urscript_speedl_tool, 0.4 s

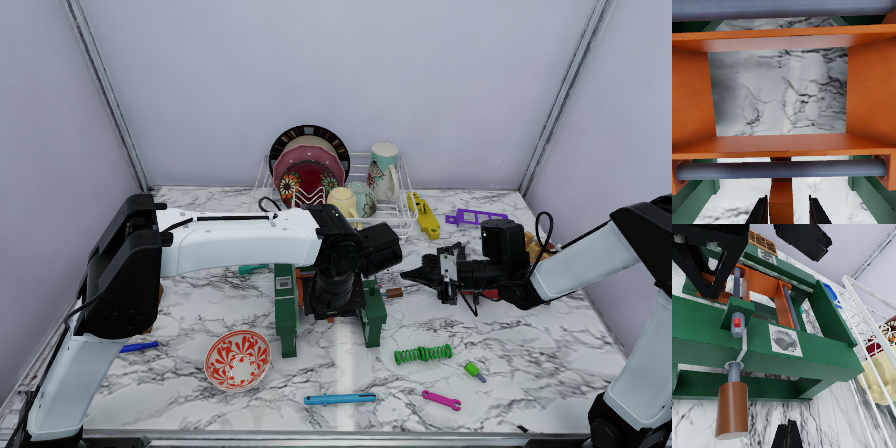R 151 545 487, -94 29 20, 4 -48 87, 0. L 1 564 419, -3 96 27, 99 -1 13, 25. Camera 652, 1 64 77, 100 -2 0

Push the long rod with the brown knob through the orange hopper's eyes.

speedl(in_tool([0.001, 0.000, 0.001, 0.00, 0.00, -0.01]), a=5) # right
rq_move(255) # right
speedl(in_tool([0.002, -0.001, -0.001, 0.00, 0.00, 0.00]), a=5) # left
rq_move(187) # left
